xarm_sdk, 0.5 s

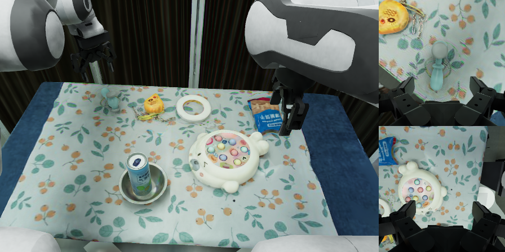R 328 -238 311, 0 1 -100, -100 -2 0, 85. L 685 268 123, -18 -13 -98, -63 77 1, 85. Camera -94 -39 752, 66 -1 -75, 1 -100 3
right.set_servo_cartesian([328.4, -238.3, 310.8, 179.9, 0.5, -88.7])
right.set_gripper_position(850)
left.set_servo_cartesian([685.3, 267.9, 122.9, 179.2, -12.5, -140.5])
left.set_gripper_position(850)

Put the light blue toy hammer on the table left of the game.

left.set_servo_cartesian([697.9, 266.2, 97.0, 179.2, -14.1, -145.6])
